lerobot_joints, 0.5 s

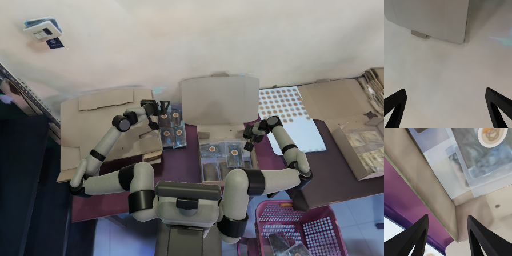R joints -44 60 -45 -88 -50 -51 -55, 457 -309 123, 12 0 -99, 35 94 4, 43. L joints -2 69 13 -137 -74 -33 -19, 513 177 337, 79 -46 -40, 30 86 -41, 89. Camera -181 -17 1263, 51 3 -86, 7 -100 1
{"right_j1.pos": -43.7, "right_j2.pos": 60.4, "right_j3.pos": -44.5, "right_j4.pos": -87.9, "right_j5.pos": -49.8, "right_j6.pos": -50.5, "right_j7.pos": -54.6, "right_grip.pos": 48, "left_j1.pos": -2.4, "left_j2.pos": 68.6, "left_j3.pos": 12.9, "left_j4.pos": -137.2, "left_j5.pos": -74.0, "left_j6.pos": -33.4, "left_j7.pos": -18.8, "left_grip.pos": 99}

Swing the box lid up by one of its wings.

{"right_j1.pos": -42.8, "right_j2.pos": 61.4, "right_j3.pos": -43.2, "right_j4.pos": -88.8, "right_j5.pos": -56.1, "right_j6.pos": -55.2, "right_j7.pos": -49.0, "right_grip.pos": 49, "left_j1.pos": -12.5, "left_j2.pos": 61.9, "left_j3.pos": 0.1, "left_j4.pos": -132.4, "left_j5.pos": -80.5, "left_j6.pos": -34.0, "left_j7.pos": -23.2, "left_grip.pos": 100}
